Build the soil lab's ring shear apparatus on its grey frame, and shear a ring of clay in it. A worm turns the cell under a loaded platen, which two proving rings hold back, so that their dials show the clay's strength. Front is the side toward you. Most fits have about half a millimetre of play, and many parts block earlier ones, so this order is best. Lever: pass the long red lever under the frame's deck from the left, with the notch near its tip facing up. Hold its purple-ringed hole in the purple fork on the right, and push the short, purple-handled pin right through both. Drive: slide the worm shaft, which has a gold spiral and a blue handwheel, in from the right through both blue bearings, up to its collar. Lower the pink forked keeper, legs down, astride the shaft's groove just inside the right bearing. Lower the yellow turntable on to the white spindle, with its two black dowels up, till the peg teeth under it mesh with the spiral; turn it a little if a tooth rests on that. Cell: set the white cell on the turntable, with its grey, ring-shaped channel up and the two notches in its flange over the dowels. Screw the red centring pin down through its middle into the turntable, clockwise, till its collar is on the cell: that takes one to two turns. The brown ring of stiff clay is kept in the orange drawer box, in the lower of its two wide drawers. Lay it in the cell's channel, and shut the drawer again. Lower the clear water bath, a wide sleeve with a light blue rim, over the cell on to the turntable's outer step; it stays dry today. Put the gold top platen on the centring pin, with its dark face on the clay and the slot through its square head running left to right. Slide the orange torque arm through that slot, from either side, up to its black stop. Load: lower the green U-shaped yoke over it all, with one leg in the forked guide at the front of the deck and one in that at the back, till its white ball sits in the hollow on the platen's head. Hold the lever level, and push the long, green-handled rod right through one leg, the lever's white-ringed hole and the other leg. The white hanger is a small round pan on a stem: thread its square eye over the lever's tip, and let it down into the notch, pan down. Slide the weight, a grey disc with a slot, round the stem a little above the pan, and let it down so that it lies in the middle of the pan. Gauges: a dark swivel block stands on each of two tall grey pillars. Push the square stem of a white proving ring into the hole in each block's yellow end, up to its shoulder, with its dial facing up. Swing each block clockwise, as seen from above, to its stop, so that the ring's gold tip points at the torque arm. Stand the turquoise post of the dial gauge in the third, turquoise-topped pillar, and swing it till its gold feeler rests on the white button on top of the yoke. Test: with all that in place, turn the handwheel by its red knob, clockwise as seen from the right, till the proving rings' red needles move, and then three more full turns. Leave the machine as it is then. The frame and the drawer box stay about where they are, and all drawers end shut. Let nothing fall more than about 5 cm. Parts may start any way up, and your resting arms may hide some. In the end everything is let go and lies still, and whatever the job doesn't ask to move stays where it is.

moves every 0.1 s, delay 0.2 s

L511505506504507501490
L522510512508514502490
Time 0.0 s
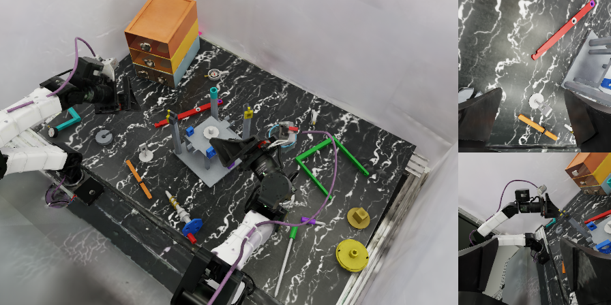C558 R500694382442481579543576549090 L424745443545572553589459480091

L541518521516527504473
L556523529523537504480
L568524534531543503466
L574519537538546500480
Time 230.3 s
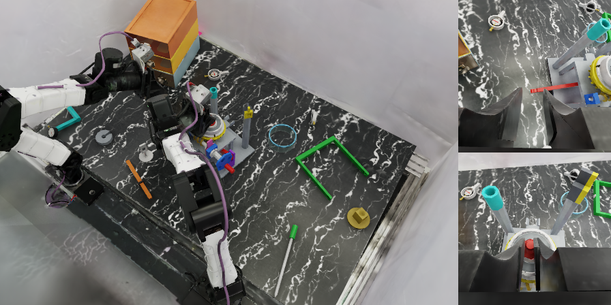C558 R492732428567528568571499430014 L452736456580539546557473422030

R502501500500505498528
R501501500500504497525
R501499500500504497500
R501497500501503497500
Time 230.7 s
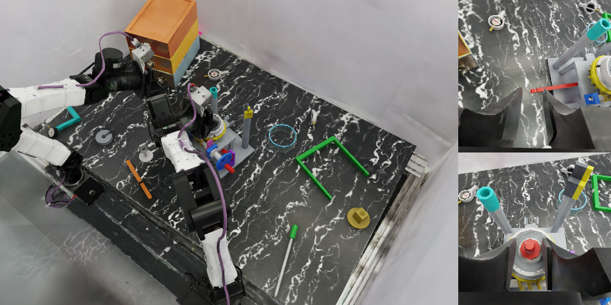C558 R492733427570529566568501427039 L452736456580539546557473422030

R500495500
R499495500
R498496501501495500510
R498496502501489500510
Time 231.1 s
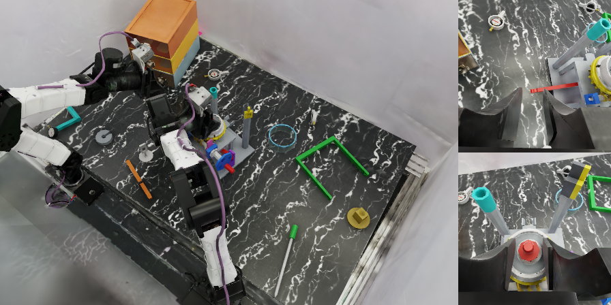C558 R493734427572527564566500425040 L452736456580539546557473422030

R497497503501476500518
R496496503500463500512
R491488507502451502508
R491488511502444501500
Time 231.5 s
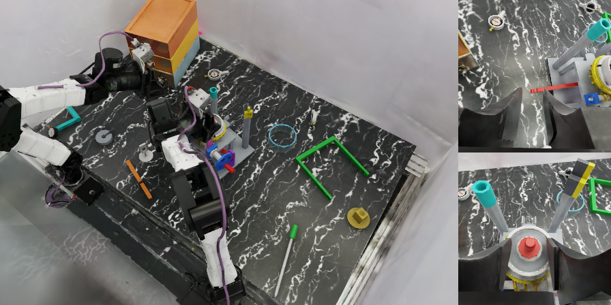C558 R492735426567526569572498431055 L452736456580539546557473422030

R486487514504439500500
R481485511505436499500
R479485507506434498500
R477485503506433498500
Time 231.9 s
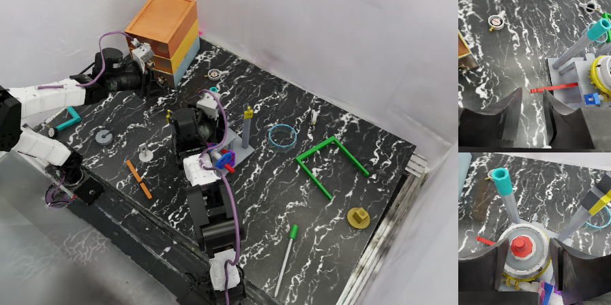C558 R493736427531531590594500467060 L452736456580539546557473422030

R475486498507432498500
R474488492507432498500
R475488491508432498500
R475490490507433498500
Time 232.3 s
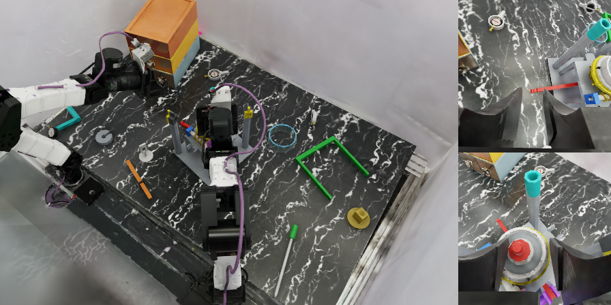C558 R492735430481531593598503519060 L452736456580539546557473422030

R477492487507438499500
R480492482507445500500
R485494480506457501500
R488495479505466502500
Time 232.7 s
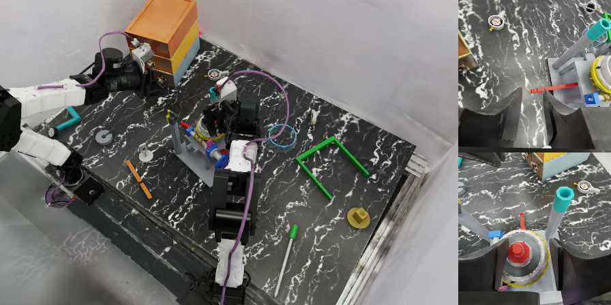C558 R489734432437531571575502566060 L452736456580539546557473422030

R491495480504476503500
R493495482504483504500
R495496484503488505500
R496495487503490505500
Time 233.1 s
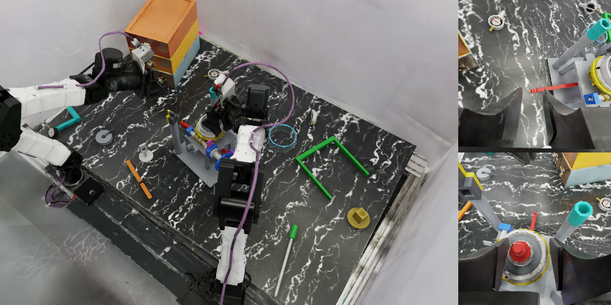C558 R487734430421531553556500583060 L452736456580539546557473422030

R497494489503491505500
R498494490503492505500
R498494492503493504500
R496494494503494504500
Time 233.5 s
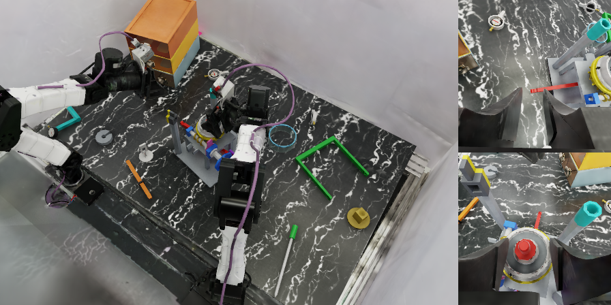C558 R486734428419531550553500585060 L452736456580539546557473422030

R494496495502495503500
R494497496501496503500
R497499498
R498500499
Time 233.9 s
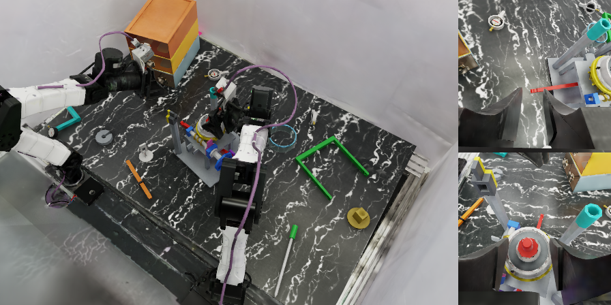C558 R486733427416527547549499587060 L452736456580539546557473422030

hold
hold
hold
hold
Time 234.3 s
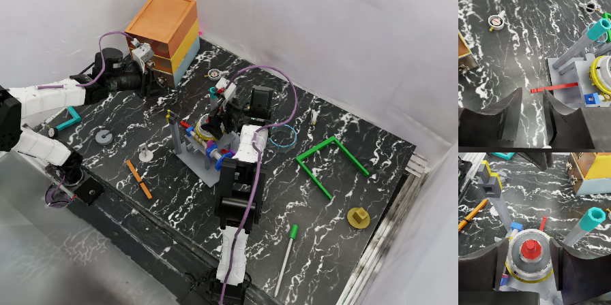C558 R486732426415526546547500588060 L452736456580539546557473422030

hold
R500502500
R500502500
R500502500
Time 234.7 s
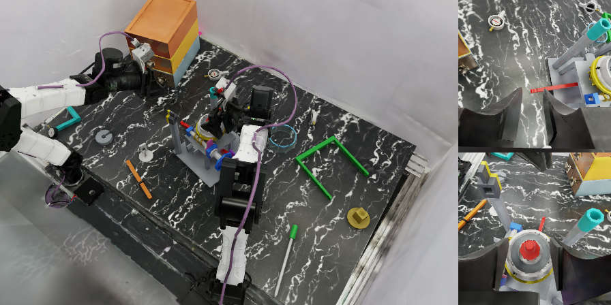C558 R486732427415525546547499588060 L452736456580539546557473422030

R500503500
R500503500499501500460
R500502500499501500460
R500502500499501500460
R500502500499501499478
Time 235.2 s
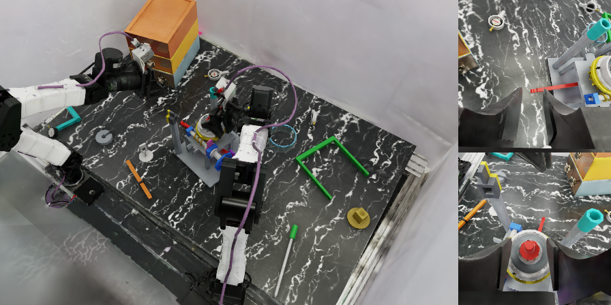C558 R486732427415525546547499588037 L452736456580539546557473422030

R500501500499501499482
R501501500499501499488
R501501500499501499488
R501501500499501499488
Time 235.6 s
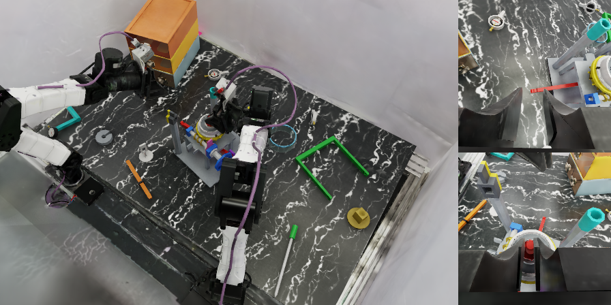C558 R485732427415525546547500588013 L452736456580539546557473422030

R501501501499505499490
R502501501499509499490
R502501502499515500490
R504501502499520500490
R504500503498523500490
R505501504498525501490
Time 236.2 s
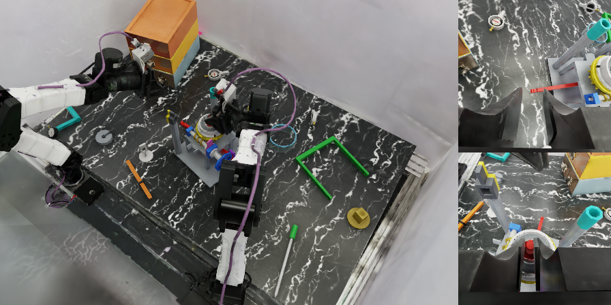C558 R486732427418525551552498585013 L452736456580539546557473422030

R505500504497526502490
R505500504497527502490
R505501504497525502490
R505501503497522502490
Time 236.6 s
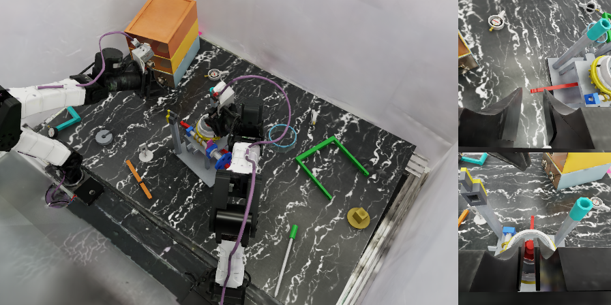C558 R486732427430525567569497572014 L452736456580539546557473422030

R505501502498516502490
R504501501498510501490
R503501501499506501538
R503501500499504500538
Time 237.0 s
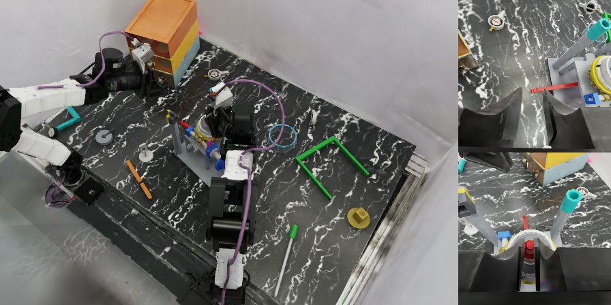C558 R487732428443525578581499559014 L452736456580539546557473422030

R502501500500503500534
R500497500
R498494500
R497493500
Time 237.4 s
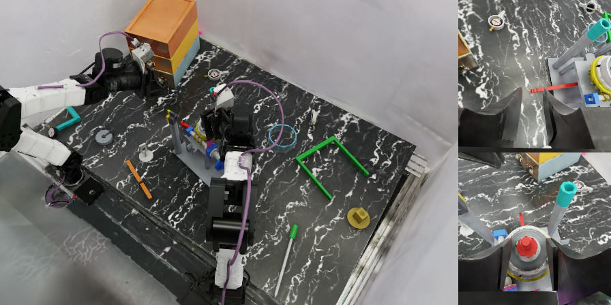C558 R488734428448527581584500554050 L452736456580539546557473422030

R497493500
R498493500
R499493501
R499493501
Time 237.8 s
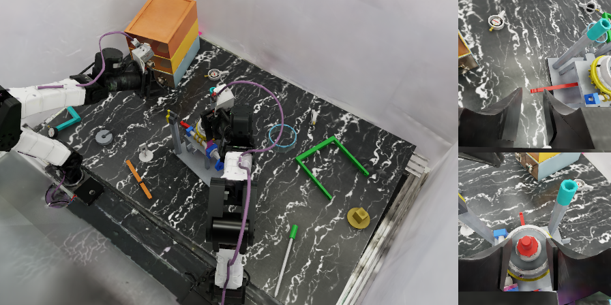C558 R488735428448528581584501554050 L452736456580539546557473422030

R499493500
R499494500
R499495499
R499496499
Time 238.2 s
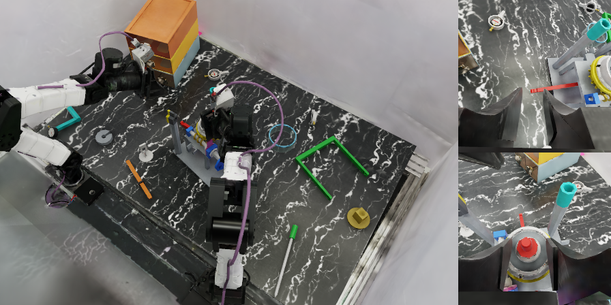C558 R488734428448527581584500554050 L452736456580539546557473422030

R499496499
R499498499
hold
hold
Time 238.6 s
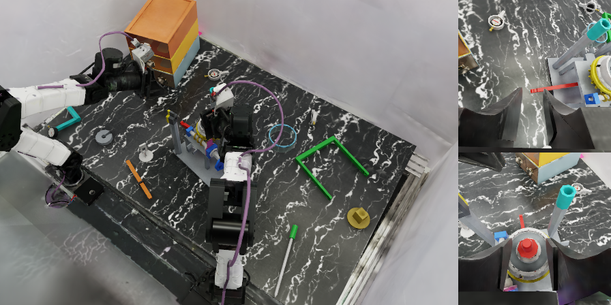C558 R488733428447526581584500555050 L452736456580539546557473422030

hold
hold
R500501500499501500460
R500501500499501500460
R500501500499501500461
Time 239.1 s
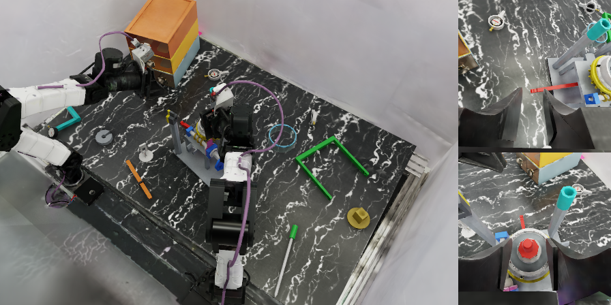C558 R488733428447525581584500555046 L452736456580539546557473422030

R501501501499501499487
R503501501500502499488
R503501501500501499488
R502501501499501499488
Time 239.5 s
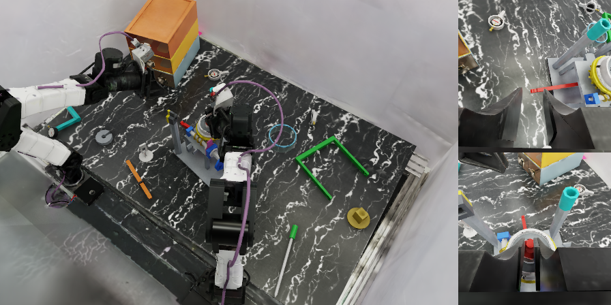C558 R487733428446525580583500556014 L452736456580539546557473422030

R501501501499507500490
R501501501499512500490
R502501501500518500490
R503500502500521501490
R505500503500523502490
R506500503500524503490
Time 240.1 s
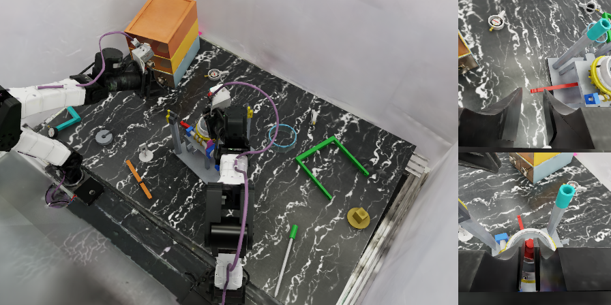C558 R487733428455526586588498547013 L452736456580539546557473422030

R506501502500525503490
R506500502500525503490
R506500502500525503490
R507501502500525503490
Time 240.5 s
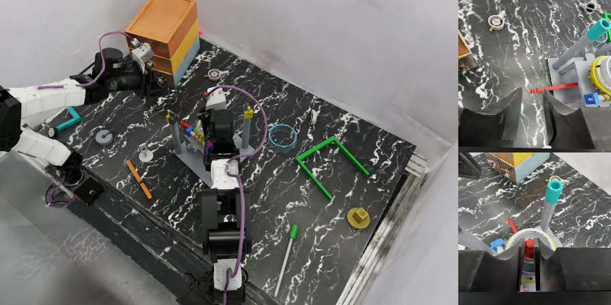C558 R488733428475527593596498527013 L452736456580539546557473422030

R507501501501523503490
R507501501501520503490
R506501501501514503490
R504501501501509503490
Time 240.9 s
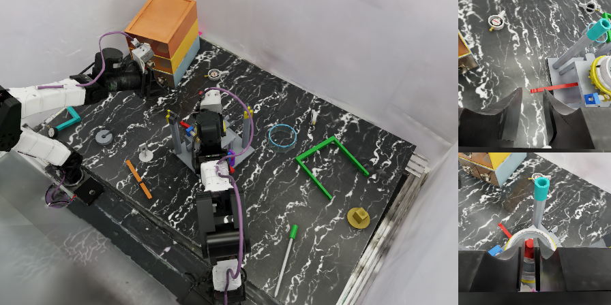C558 R488733428495527596600498506013 L452736456580539546557473422030

R503501502501505502538
R502501502500504502538
R502501502500503501534
R501502502
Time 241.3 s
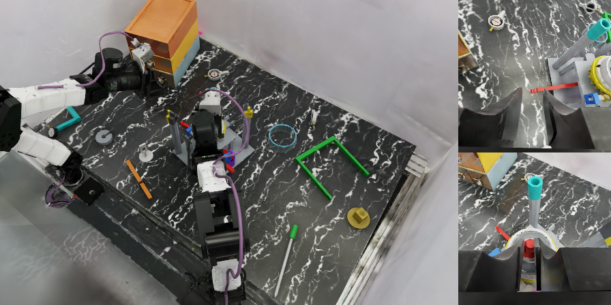C558 R489732428502526596600499498032 L452736456580539546557473422030

R500501502
R500502502
R499501502
R499501502
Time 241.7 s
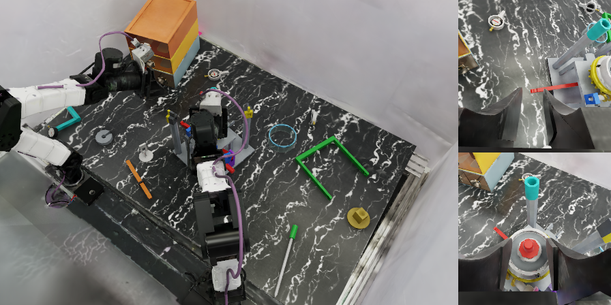C558 R490732428504526596600500495050 L452736456580539546557473422030

R499501502
R499501502
R499501502
R499501502
R499499502
R500498502
